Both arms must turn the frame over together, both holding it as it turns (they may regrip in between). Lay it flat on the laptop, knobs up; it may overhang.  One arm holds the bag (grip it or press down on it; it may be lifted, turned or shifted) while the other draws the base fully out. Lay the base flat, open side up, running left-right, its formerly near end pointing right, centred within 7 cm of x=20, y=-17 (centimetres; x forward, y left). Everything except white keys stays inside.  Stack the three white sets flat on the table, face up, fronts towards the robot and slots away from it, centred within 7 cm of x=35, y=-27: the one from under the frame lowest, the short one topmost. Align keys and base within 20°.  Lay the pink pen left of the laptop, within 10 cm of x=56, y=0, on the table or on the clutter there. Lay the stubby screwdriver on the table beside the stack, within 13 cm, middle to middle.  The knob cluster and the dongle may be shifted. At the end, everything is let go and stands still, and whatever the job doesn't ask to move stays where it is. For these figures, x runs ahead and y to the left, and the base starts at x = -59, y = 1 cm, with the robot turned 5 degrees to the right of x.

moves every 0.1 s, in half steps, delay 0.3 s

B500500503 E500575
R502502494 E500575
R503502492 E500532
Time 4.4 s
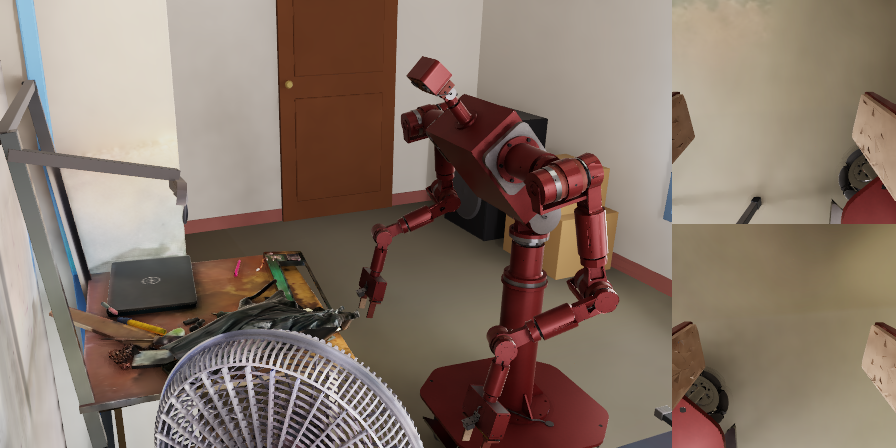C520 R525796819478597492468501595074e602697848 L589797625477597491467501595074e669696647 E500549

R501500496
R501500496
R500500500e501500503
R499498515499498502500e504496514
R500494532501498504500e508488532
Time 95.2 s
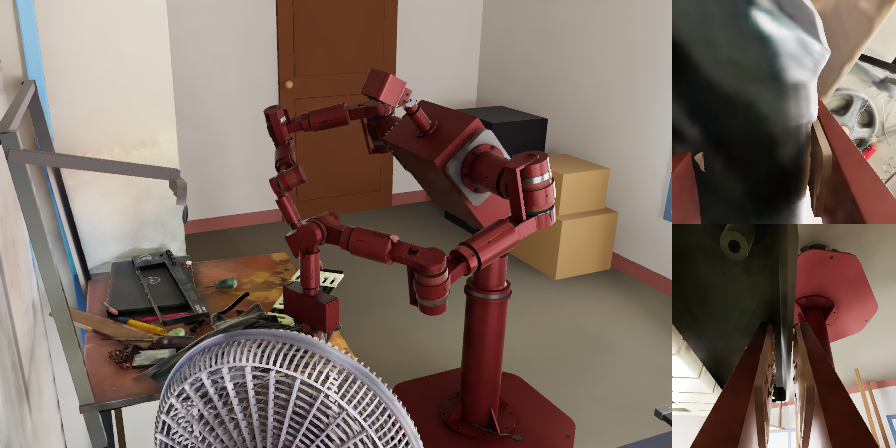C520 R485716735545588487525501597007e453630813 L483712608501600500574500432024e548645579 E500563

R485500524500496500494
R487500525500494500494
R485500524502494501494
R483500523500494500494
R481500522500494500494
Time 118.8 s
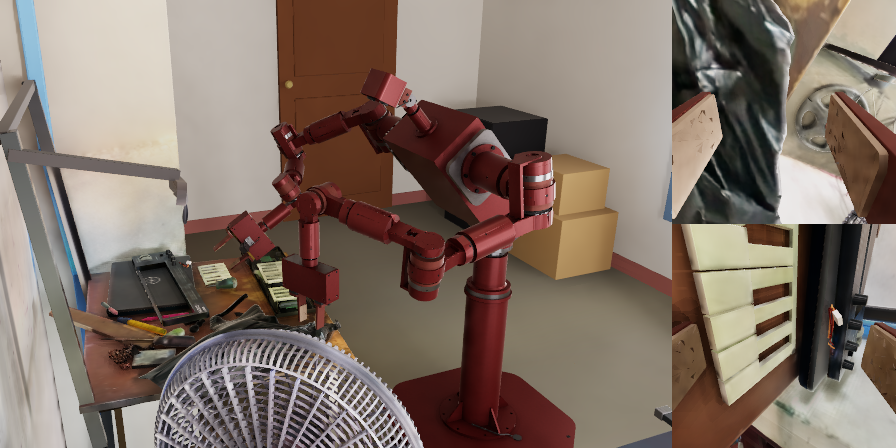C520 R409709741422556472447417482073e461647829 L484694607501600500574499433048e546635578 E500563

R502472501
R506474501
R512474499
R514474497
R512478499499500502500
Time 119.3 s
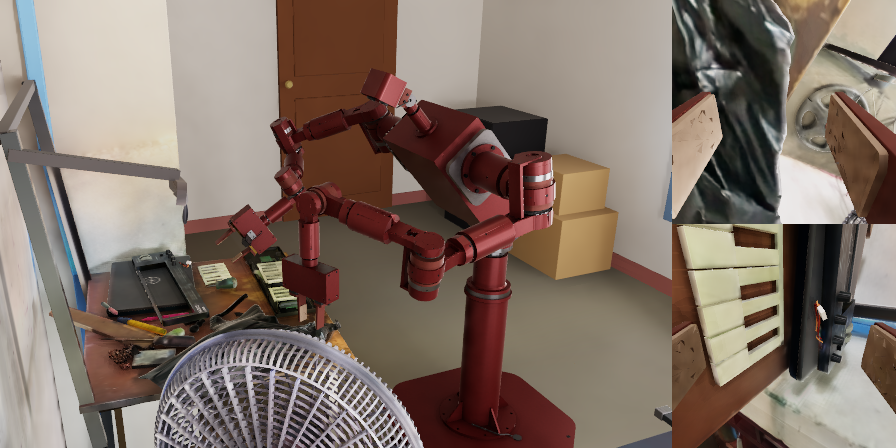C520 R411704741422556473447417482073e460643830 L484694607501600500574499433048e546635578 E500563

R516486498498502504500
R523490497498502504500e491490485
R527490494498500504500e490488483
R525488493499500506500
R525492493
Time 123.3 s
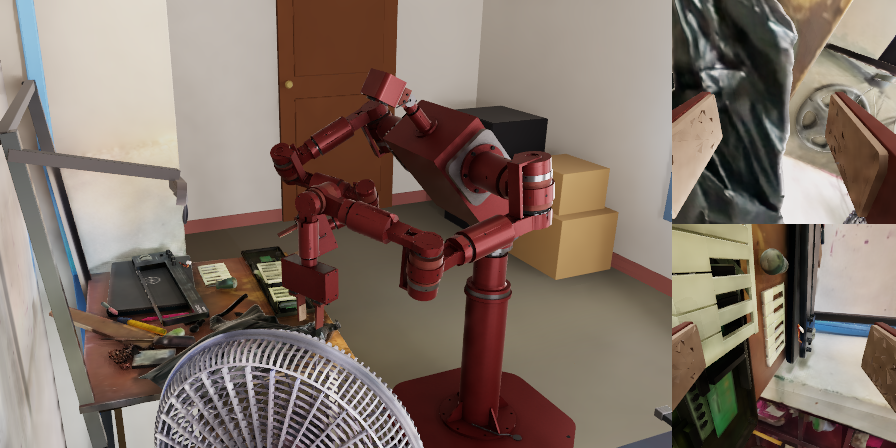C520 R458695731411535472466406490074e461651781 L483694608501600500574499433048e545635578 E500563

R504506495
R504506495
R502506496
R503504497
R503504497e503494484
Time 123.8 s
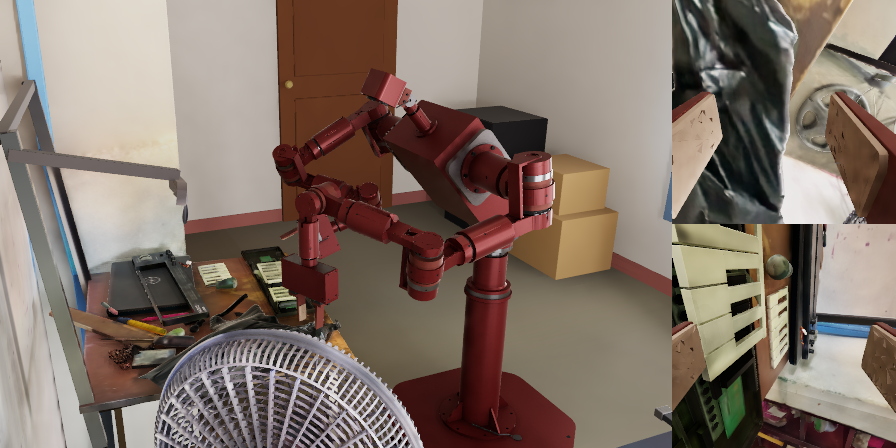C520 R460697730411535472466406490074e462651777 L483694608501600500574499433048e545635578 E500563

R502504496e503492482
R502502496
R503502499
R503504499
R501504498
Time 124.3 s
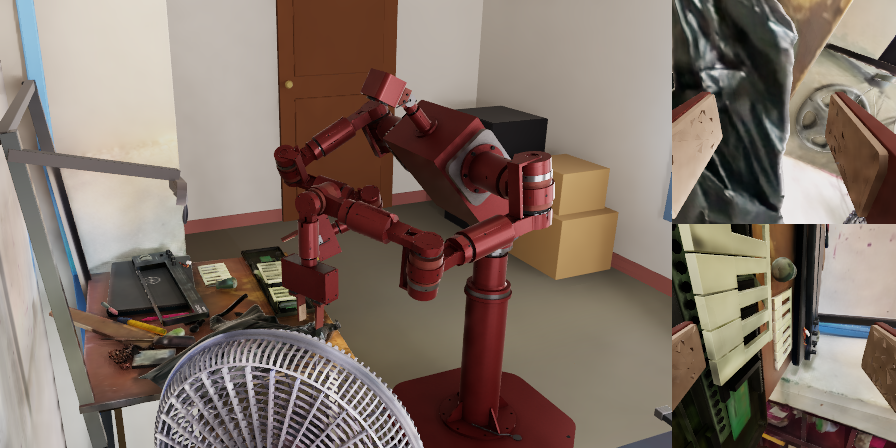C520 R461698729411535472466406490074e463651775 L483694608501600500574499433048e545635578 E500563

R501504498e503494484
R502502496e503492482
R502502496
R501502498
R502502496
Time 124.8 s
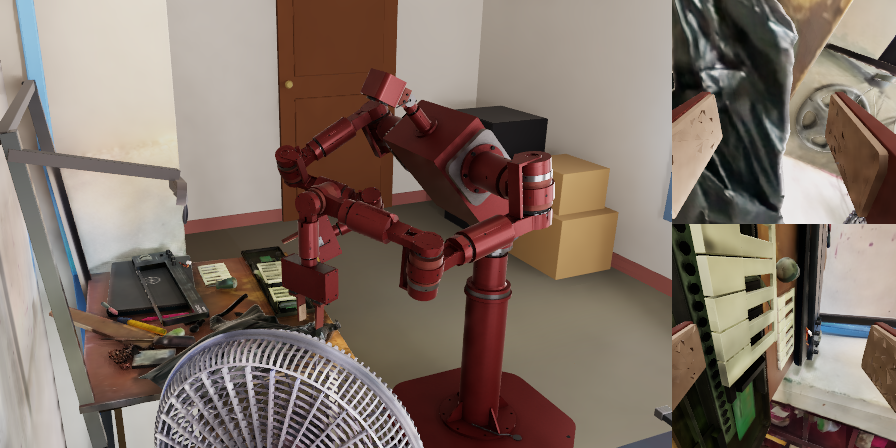C520 R461699729411535472466406490074e464650774 L483694608501600500574499433048e545635578 E500563

R503502497
hold
hold
hold
hold
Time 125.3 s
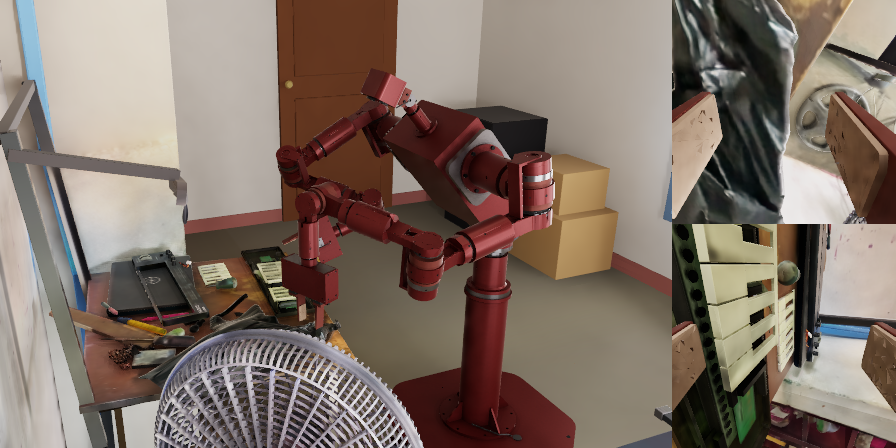C520 R461700728411535472466406490074e464650772 L483694608501600500574499433048e545635578 E500563

R496506500
R494512499499502502500
R494512499
R492510499
R490508498
R490506498
R493504497
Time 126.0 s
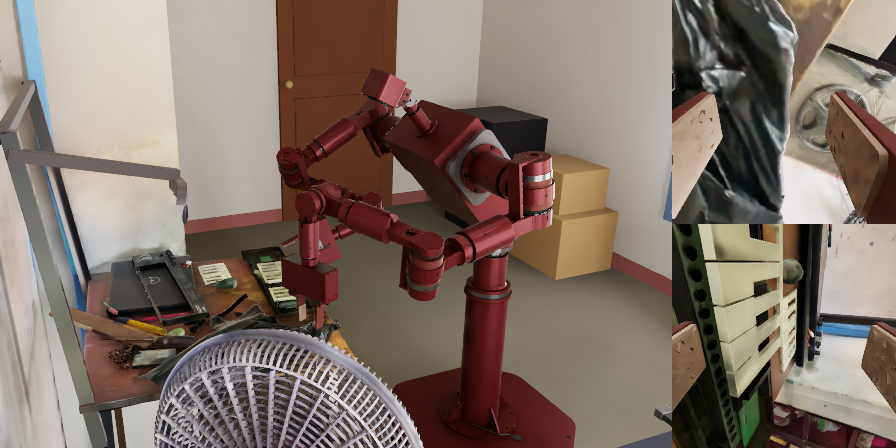C520 R460702728410534473467406490074e464651773 L483694608501600500574499433048e545635578 E500563

R492504499e499490493
R492502499e498488490
R494500498
R494502498
R494502498
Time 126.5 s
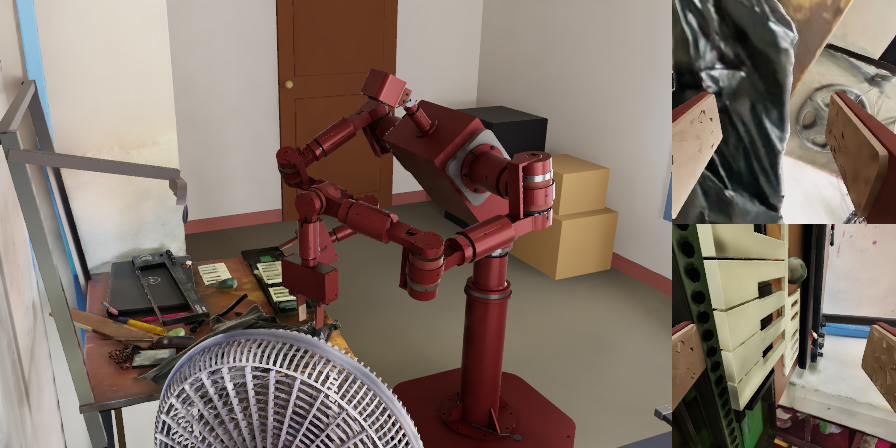C520 R458704727410535473467406491074e464650773 L483694608501600500574499433048e545635578 E500563

R494502498
R496502498
R496500498
R496500500
R496502500
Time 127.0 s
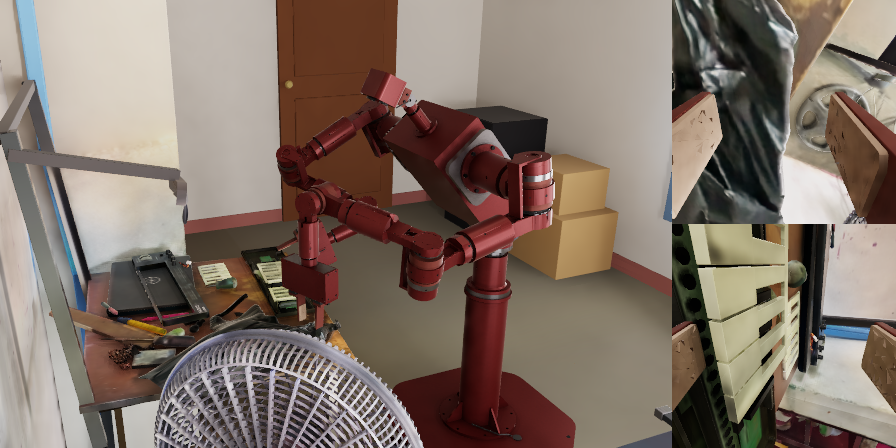C520 R457704726410534473467406491074e463649773 L483694608501600500574499433048e545635578 E500563

R496502498e499490491
R494500498e499490491
R495500496
R496502498
R496500498
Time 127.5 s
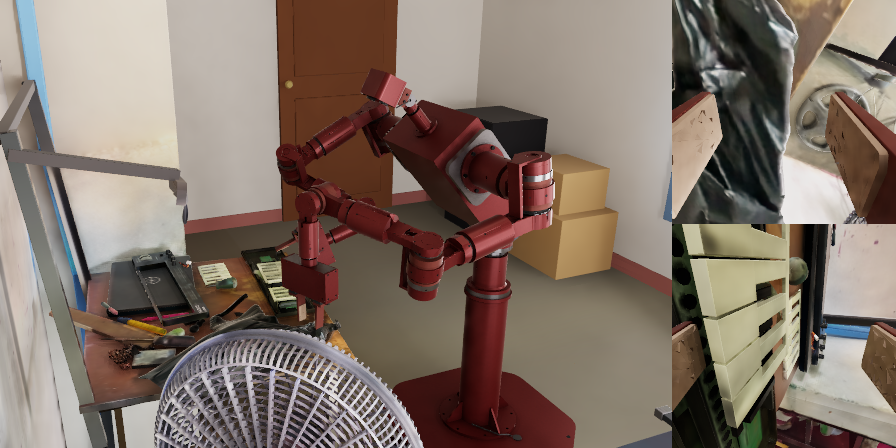C520 R456705727410535473467406491074e463648773 L483694608501600500574499433048e545635578 E500563

R496500500
R496500500
hold
hold
hold
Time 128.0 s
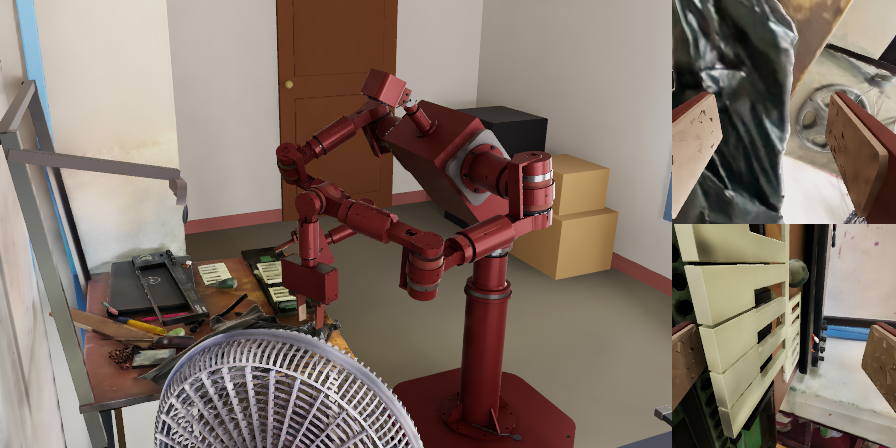C520 R455705726410535473467406491074e463648773 L483694608501600500574499433048e545635578 E500563

hold
R500500500500500500460
R500500500500500500460
R500500500500500500460
R500500500500500500462
R500500500500500500481
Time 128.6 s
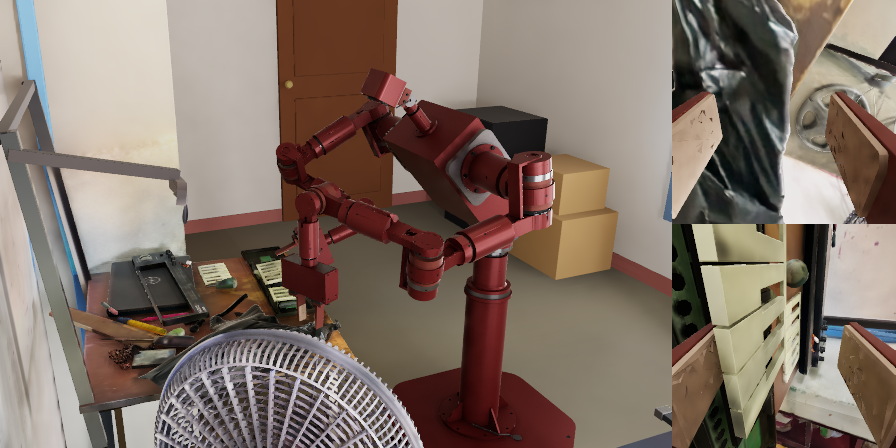C520 R455705726410535473467406491044e463648773 L483694608501600500574499433048e545635578 E500563

R500500500500500500495
R500500500500500500495
R501500498500500500495
hold
hold
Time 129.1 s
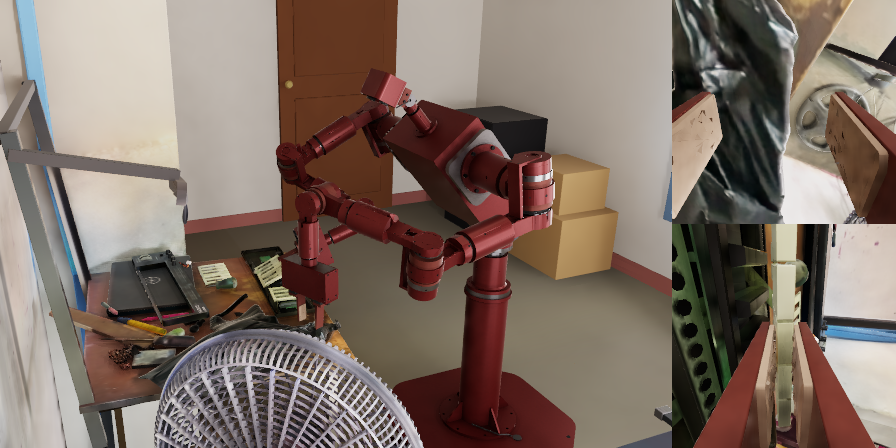C520 R455705726410535473467406491006e463648773 L483694608501600500574499433048e545635578 E500563

hold
hold
hold
hold
hold
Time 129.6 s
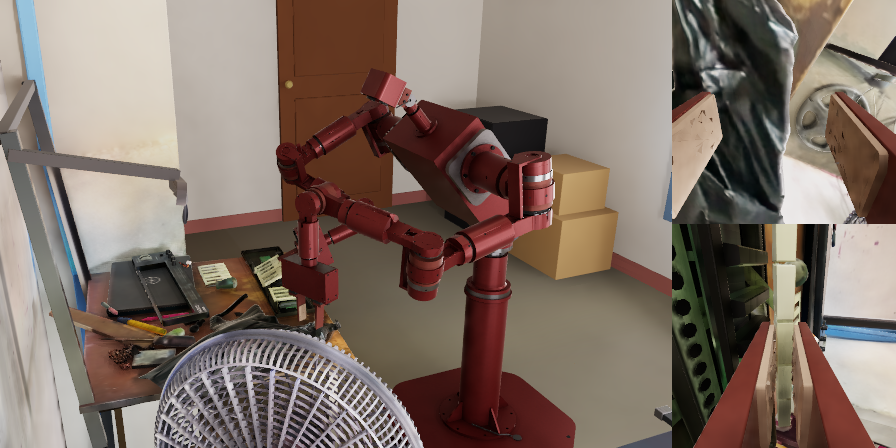C520 R455705726410534473467406491006e463648773 L483694608501600500574499433048e545635578 E500563

hold
hold
hold
hold
R500488500
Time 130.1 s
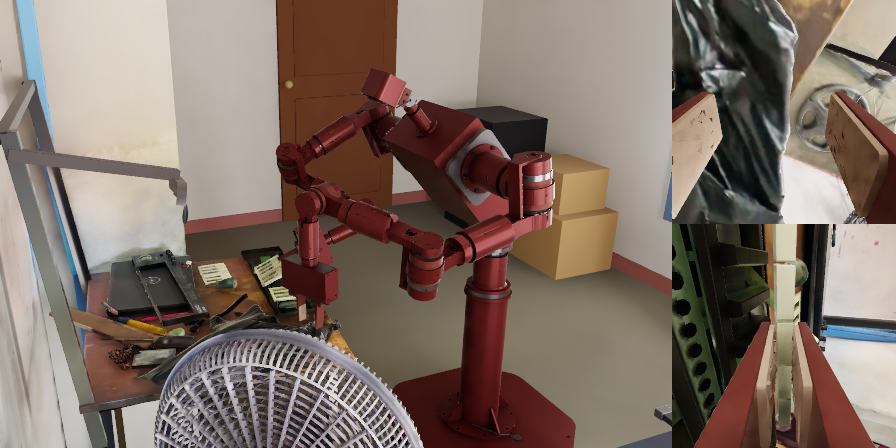C520 R455705726410534473467406491006e463648773 L483694608501600500574499433048e545635578 E500563

R500476500
R500482500
R498482499
R500476500
R500472500
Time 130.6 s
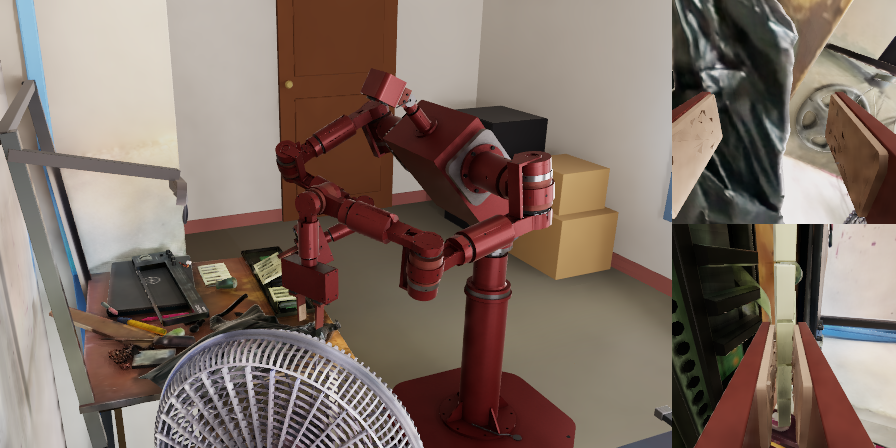C520 R455703726410534473467406491006e462646772 L483694608501600500574499433048e545635578 E500563

R498470499
R498470499
R500472500e497470486
R500472500e497468486
R500472500
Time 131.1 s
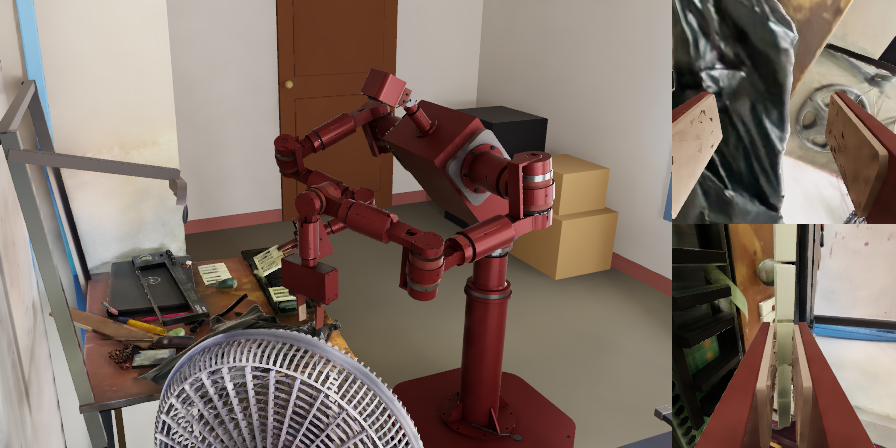C520 R455696726410534473467406490006e461642772 L483694608501600500574499433048e545635578 E500563

R498482499
R498496499
hold
hold
R496502500e498498504
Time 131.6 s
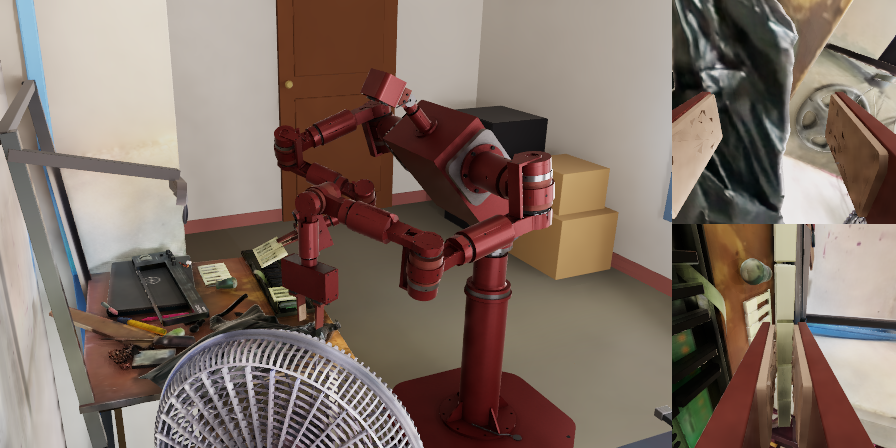C520 R454690726410534473467406491006e460636771 L483694608501600500574499433048e545635578 E500563

R482508501501500498495e491492516
R464516502503498497495e484486532
R446522505506498496495e478478547
R431524509507498494495e476470561
R419524515506498492495e475464572
R412522523506498492495e476460581
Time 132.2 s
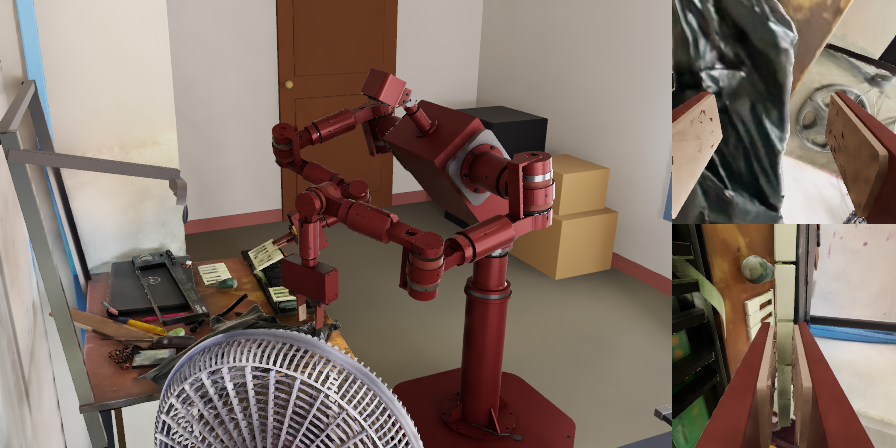C520 R449693726411537472465407489006e457634776 L483694608501600500574499433048e545635578 E500563

R409518530504498491495e481460583
R409514535502498490495e487460586
R414508537501498492495e494462585
R422502538499498493495e499466578
R431498538498498495495e502470571
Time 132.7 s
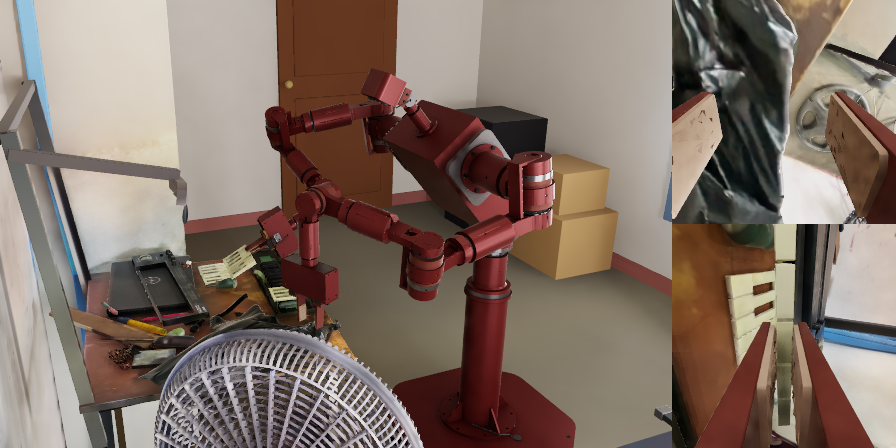C520 R428699731415545472458411483006e452625795 L483693608501600500574499433048e545635578 E500563

R444496534498498495495e505476559
R461496525e505482544
R476496516e504490526
R491498507e502494512
hold
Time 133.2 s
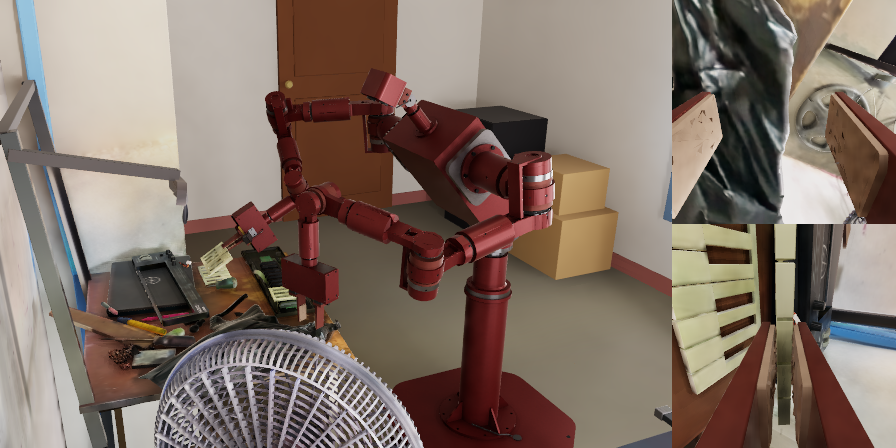C520 R410700740419550469454413483006e452617813 L483693608501600500574499433048e546635578 E500563

hold
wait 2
R500508500
R500514500
R502514501
R502512501
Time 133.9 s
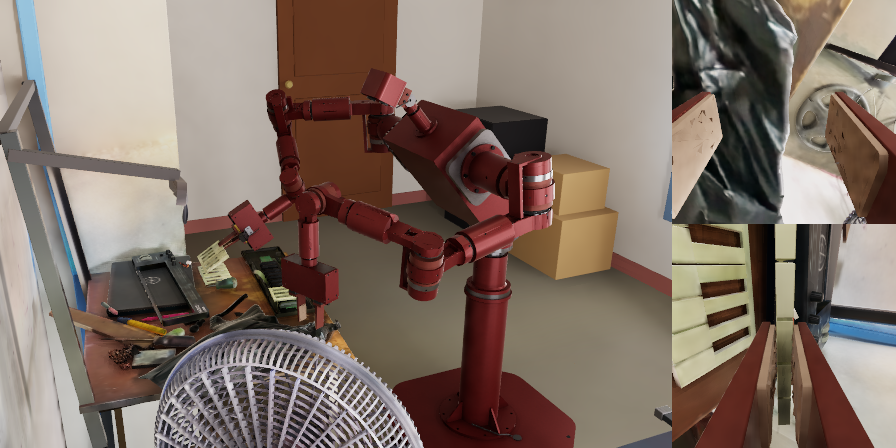C520 R408699741419550469453413483006e452616815 L483693608501600500574499433048e546635578 E500563

R500512500
R500512500
R500510500
R500510500
R500508500
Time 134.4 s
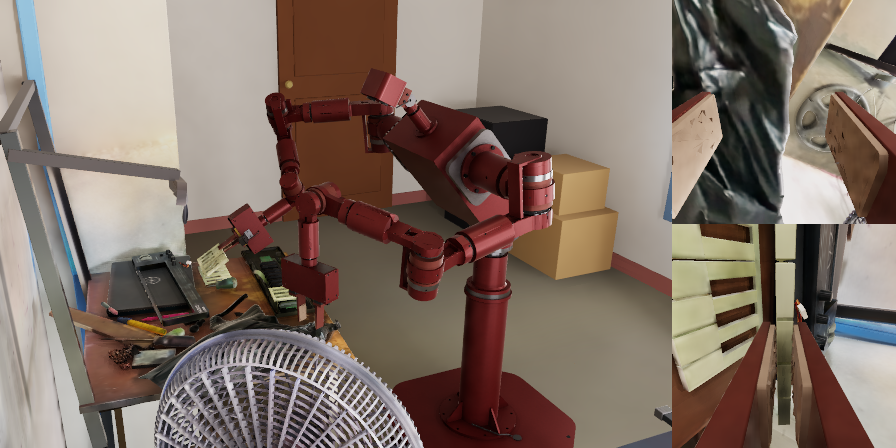C520 R408702741419550470454413482006e452618815 L483693608501600500574499433048e546635578 E500563

R500508500
R500506500
R501506503
R499506502
R500504500
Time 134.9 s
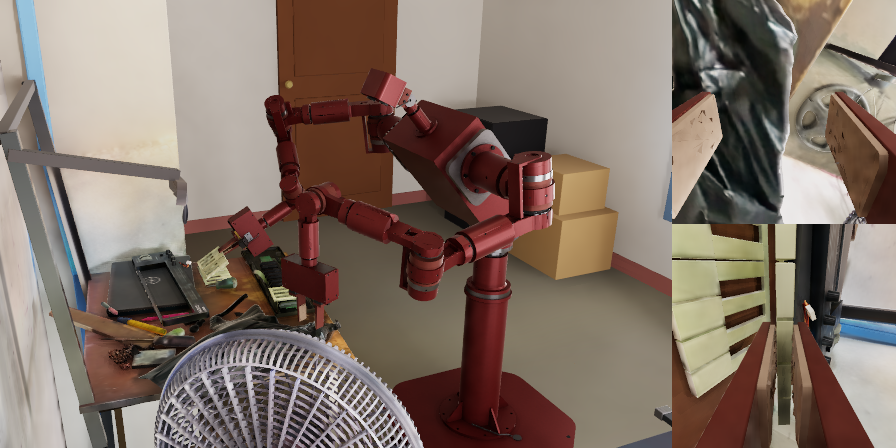C520 R407705741419550470454413482006e452620814 L483693608501600500574499433048e546635578 E500563

R500504500
R500506500
R500506500
R500504500
R500504500
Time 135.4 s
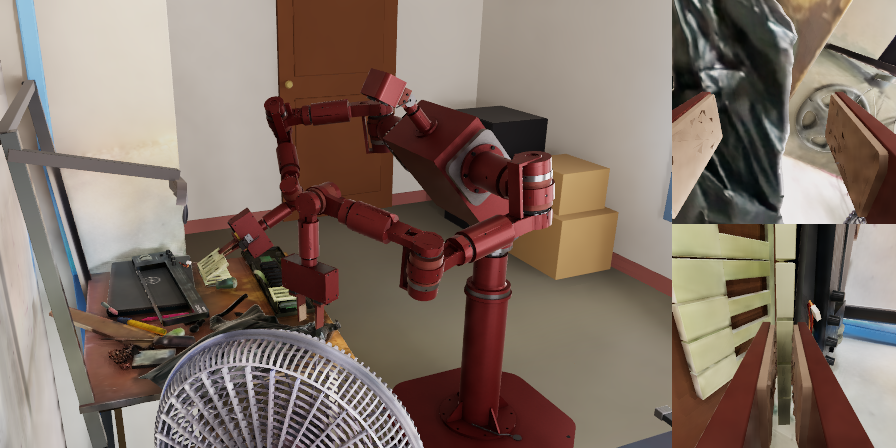C520 R407706741419550470454413482006e452621814 L483693608501600500574499433048e546635578 E500563

R500504500
R500506500
R502506501
hold
hold
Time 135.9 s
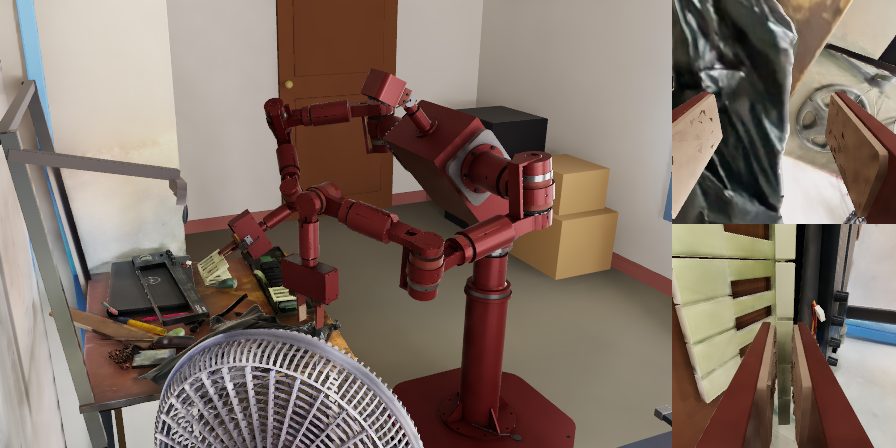C520 R407707741419550470454413482005e452622814 L483693608501600500574499433048e546635578 E500563

hold
hold
R498500499498500499540
R498500499498500499540
R497500501500500500540
R498500499500500500529
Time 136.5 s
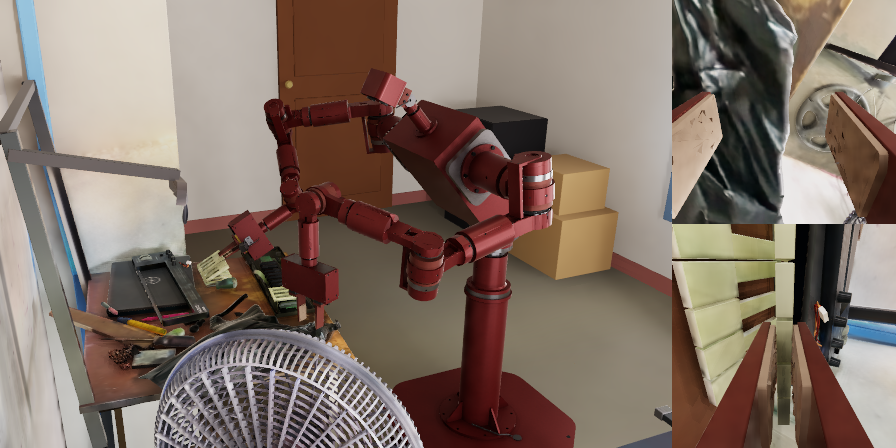C520 R408708741419550469453413483015e452622814 L483693608501600500574499433048e546635578 E500563

R498500499500500500514
hold
R496500498
hold
R509498504
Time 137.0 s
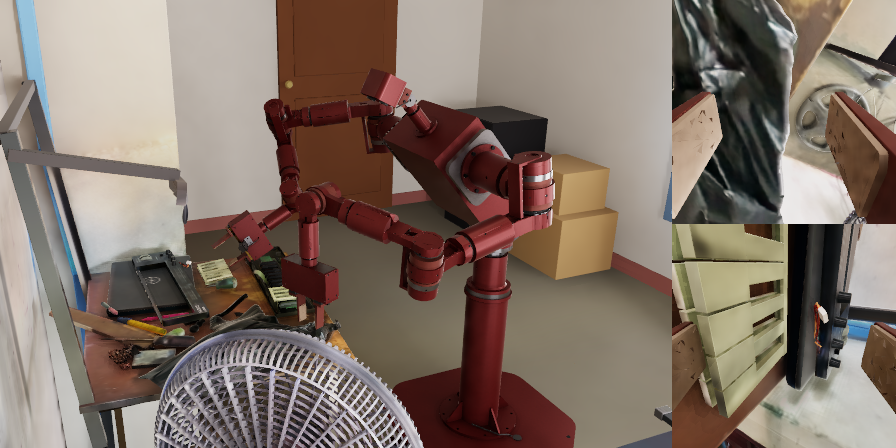C520 R407708741419550469453413483073e452622814 L483693608501600500574499433048e546635578 E500563

R523498508
R519500506
R509488504
R506476502
R504476502
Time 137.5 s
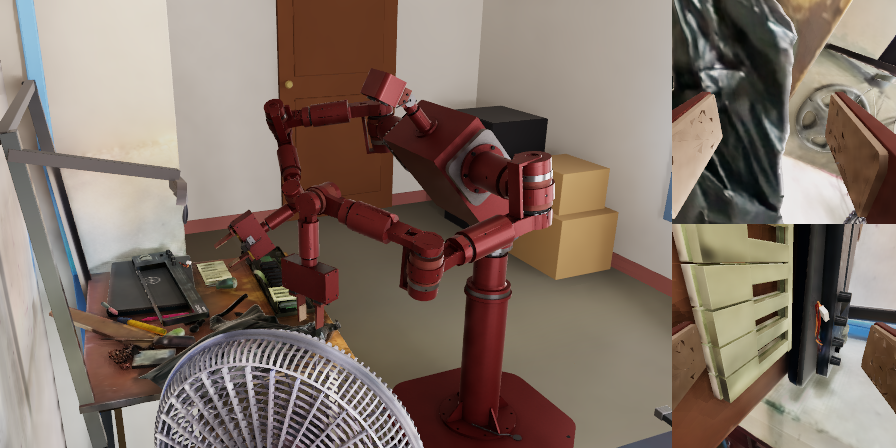C520 R409708742419550469453413483074e452622814 L483693608501600500574499433048e546635578 E500563

R502478501
R500474500
R500470500
R500470500
R500472500
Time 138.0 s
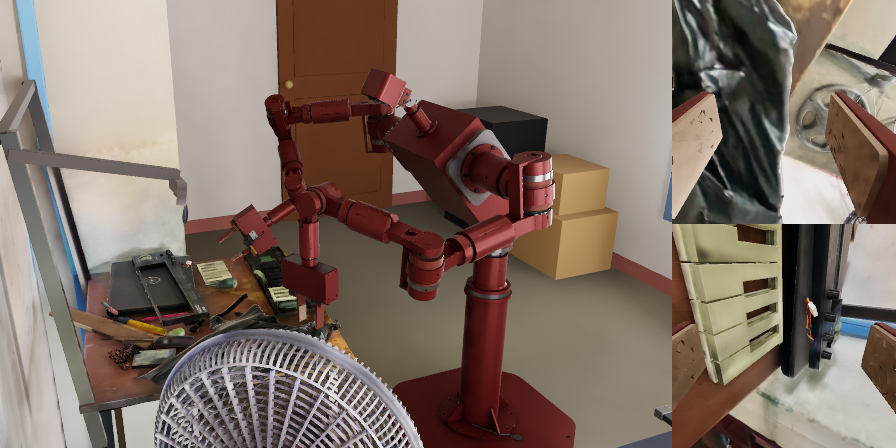C520 R411703743419550469453413483074e452619816 L483693608501600500574499433048e546635578 E500563

R500470500
R500470500
R500476500
R500488500
hold
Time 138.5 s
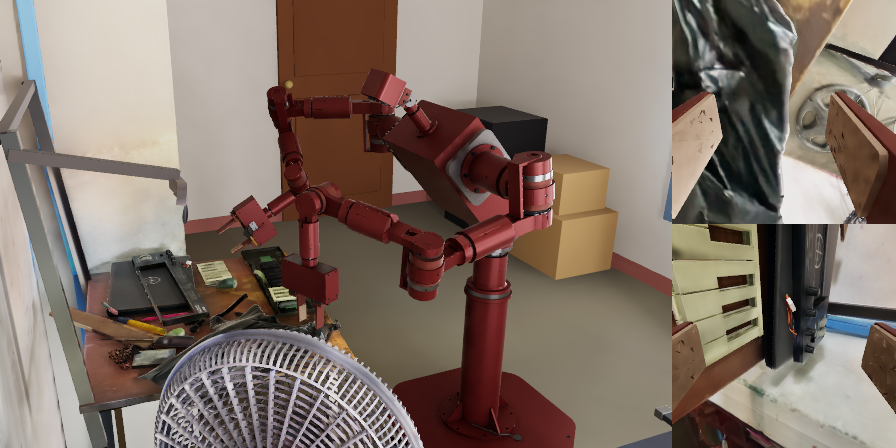C520 R411696743419550470453413482074e452613817 L483693608501600500574499433048e546635578 E500563

hold
hold
R503504488501498503500e498508490
R514508458503494508500e493530462
R533516418507488514500e491560431
R560522382507484518500e495590400
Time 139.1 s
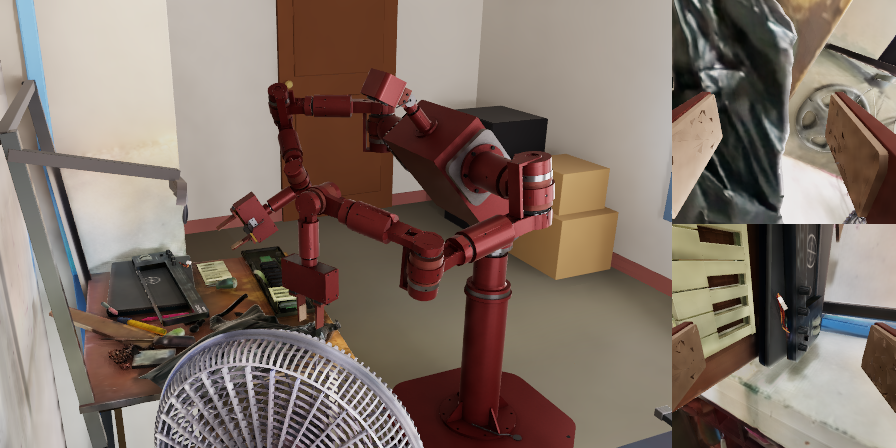C520 R411693743419550470454413482074e452613816 L483693608501600500574499433048e546635578 E500563

R591524360502486520500e510616380
R620520353496490520500e533636368
R644514362492496514500e559642369
R657506385489502506500e584638375
R657498413487510501500e602624389
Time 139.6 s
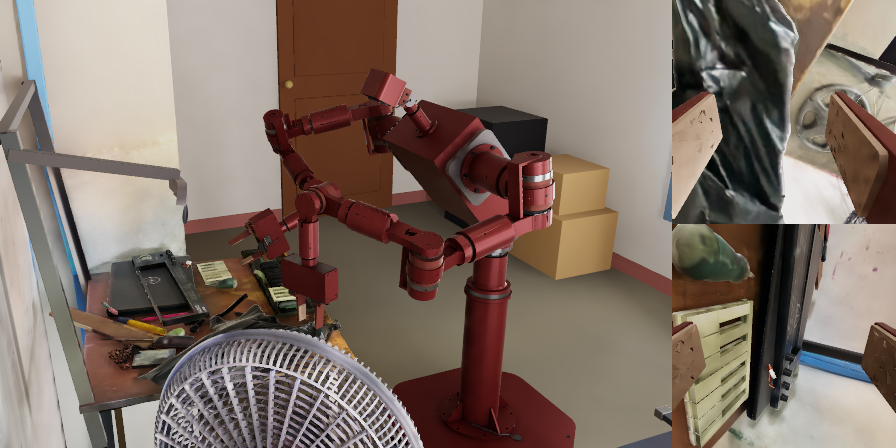C520 R426697716415537463471408475074e454633795 L483693608501600500574499433048e545635578 E500563

R645492443487518494500e612604402
R620490469491520490500e604576425
R594492484494518489500e587554446
R558496492497510492500e555530469
R522498499e520510489
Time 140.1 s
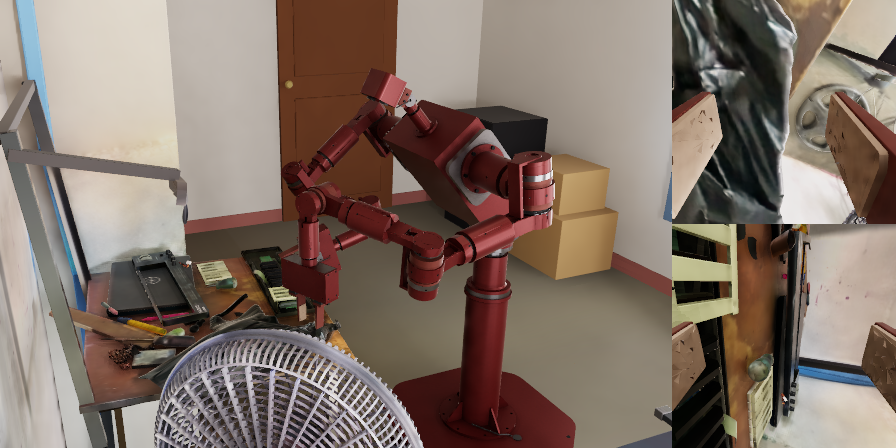C520 R464696693411531467472405486074e476664766 L483693607501600500574499433048e546635578 E500563

R504500500
hold
hold
hold
R497510501
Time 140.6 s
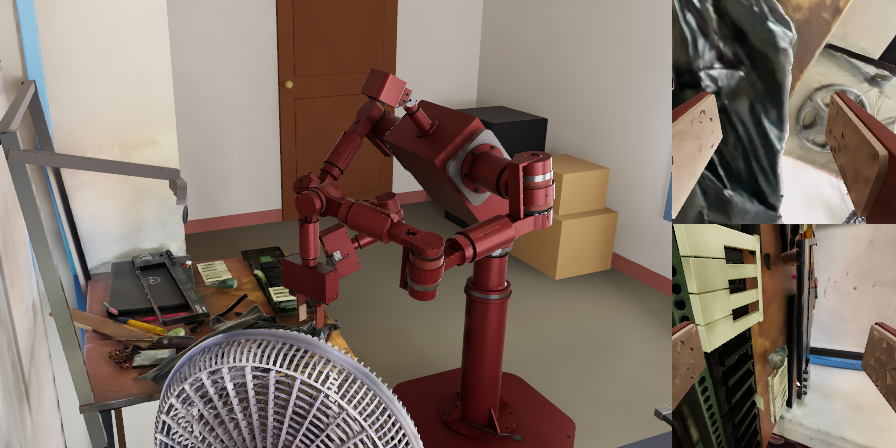C520 R474695691410534472467406490074e487670759 L483693607501600500574499433048e546635578 E500563

R494518499500502500500
R493520497
R493520497
R496512498e512518512
R496512498e512520512
R494516499498502499500
R494512498
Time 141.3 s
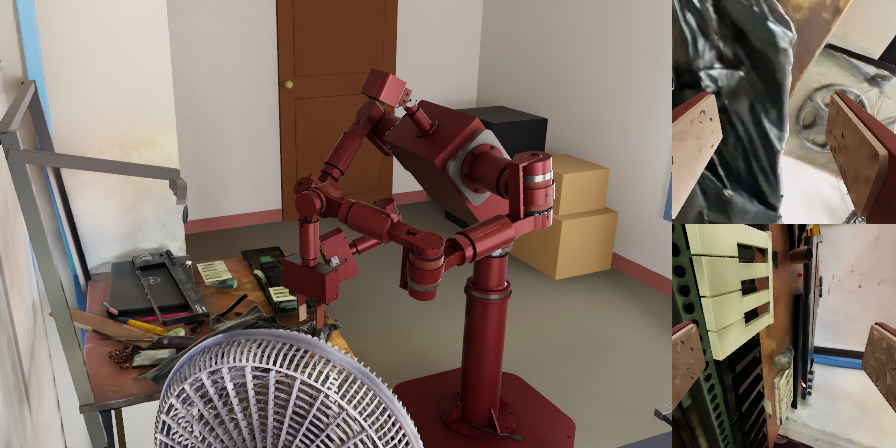C520 R473699691410534473467406490074e488672760 L483693607501600500574499433048e546635578 E500563

R493510497
R491508496
R490508498
R492506499e509514510
R494504499e510516511
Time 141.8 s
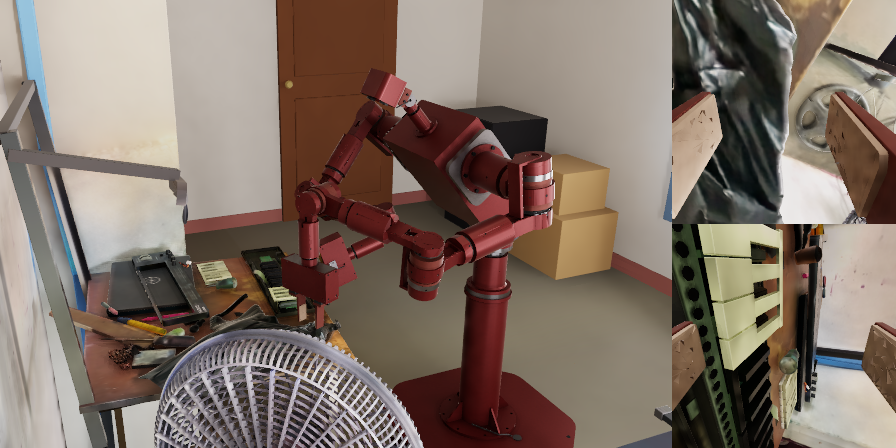C520 R471702690410534473467406491074e489675762 L483693607501600500574499433048e546635578 E500563

R494506499
R493504497
R494502498
R494502499
R494502499
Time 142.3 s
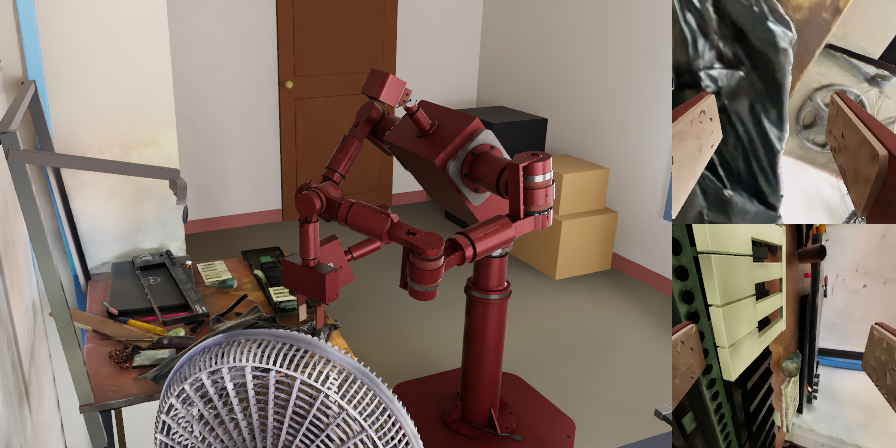C520 R469703689410534473467406491074e490677764 L483693607501600500574499433048e546635578 E500563

R496502498e508510506
R496502498e510512507
R496504500
R496502498
R496502498
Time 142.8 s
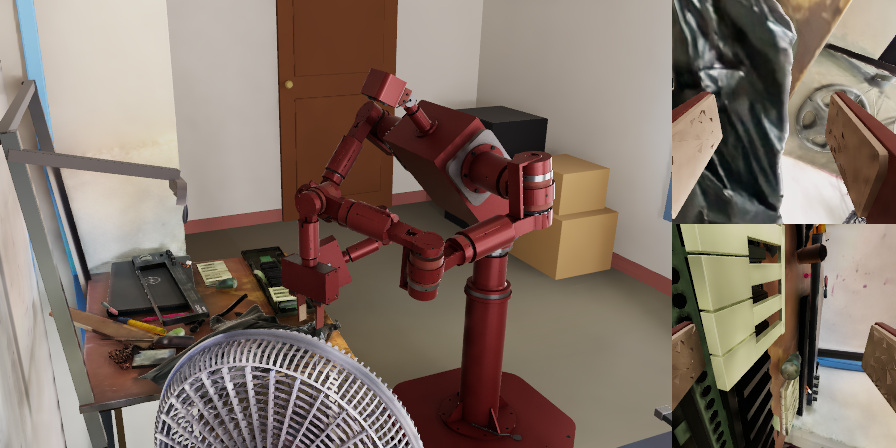C520 R468704689410534473467406491074e490677765 L483693607501600500574499433048e546635578 E500563

R496502498
R496502498
R494500499
R494500499e508510506
R496502498e510512507
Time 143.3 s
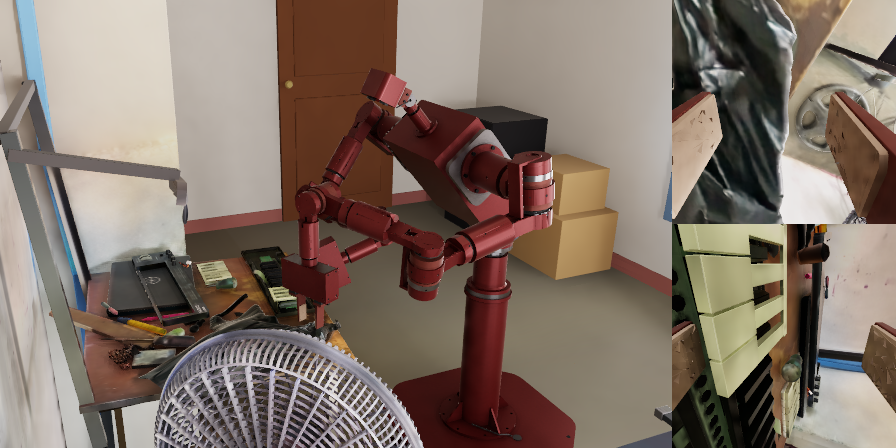C520 R467704689410534473467406491074e491678766 L483693607501600500574499433048e546635578 E500563

R498502499
hold
hold
hold
hold
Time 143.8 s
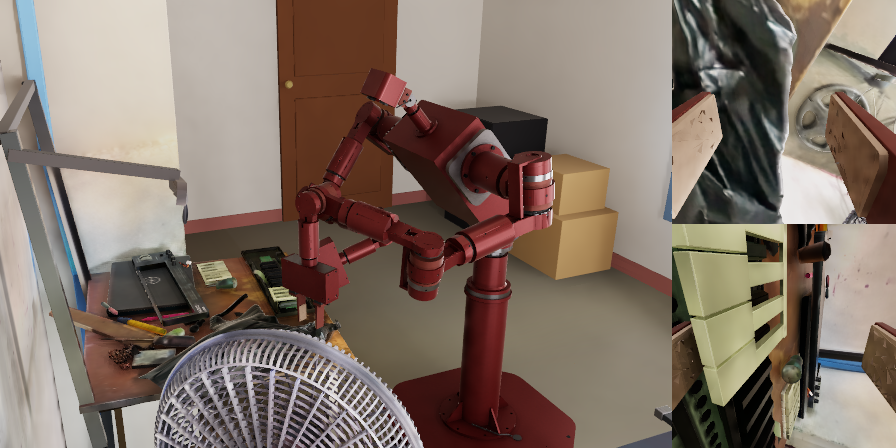C520 R466705688410534473467406491074e491679767 L483693607501600500574499433048e546635578 E500563

R500500500500500500460
R500500500500500500460
R500500500500500500460
R498500499500500500462
R500502500500500500481
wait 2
